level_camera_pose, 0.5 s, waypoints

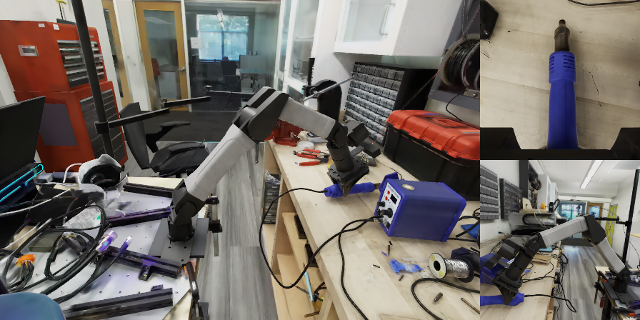R 361 439 674, 52 84 17, 25 4 -97, 35. Camera 467, 1 44 90, 100 -3 0
R590610419552584517525504403035

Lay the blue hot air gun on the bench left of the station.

R588612418548586517526505404000
